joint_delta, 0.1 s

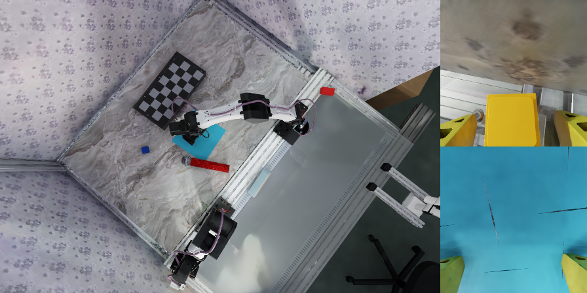R joints 47 137 111 -64 1 48, 314 36 14, 2 1 -100, -1 -100 -1, 81. L joints 94 71 9 18 -6 -6, -46 576 20, -18 70 -69, 97 25 1, 63. Camera 113 105 1087, 7 -8 -99, -78 -63 0

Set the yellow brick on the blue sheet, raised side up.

R504525511497498492499 L500499494505490496499
